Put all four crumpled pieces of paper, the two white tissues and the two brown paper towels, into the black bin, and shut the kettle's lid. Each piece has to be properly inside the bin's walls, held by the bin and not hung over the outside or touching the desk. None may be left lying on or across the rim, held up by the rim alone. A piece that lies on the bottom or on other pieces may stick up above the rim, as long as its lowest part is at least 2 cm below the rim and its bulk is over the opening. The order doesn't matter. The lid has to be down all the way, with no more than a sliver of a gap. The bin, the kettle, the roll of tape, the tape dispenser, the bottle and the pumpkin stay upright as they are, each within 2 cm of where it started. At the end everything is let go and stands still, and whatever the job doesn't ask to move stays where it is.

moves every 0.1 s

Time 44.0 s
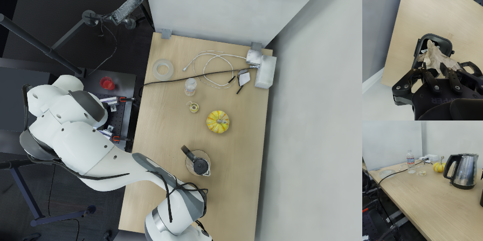C584 R502705176500600500475500597049e419627263

R500463500500500501540
R499484499500500500533
R499496499500500500524
R500503500500500500514
hold
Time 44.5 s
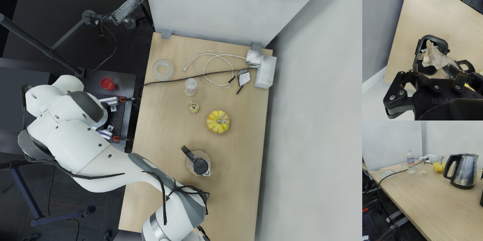C584 R502699176500600500475500597087e418627263

hold
hold
hold
hold
hold
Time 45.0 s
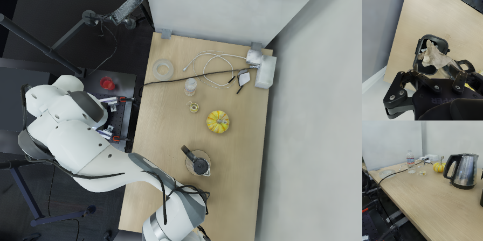C584 R502698176500600500475500597087e418627263

hold
hold
hold
hold
hold
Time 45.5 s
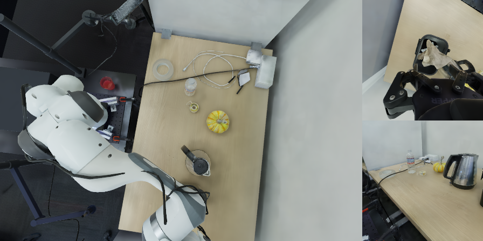C584 R502698176500600500475500597087e418627263

hold
hold
hold
hold
hold
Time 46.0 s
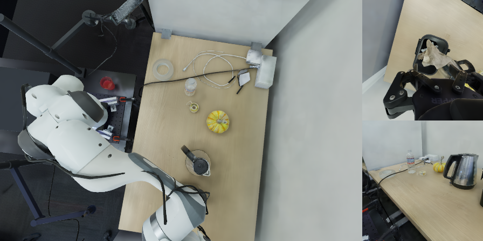C584 R502698176500600500475500597087e418627263

done
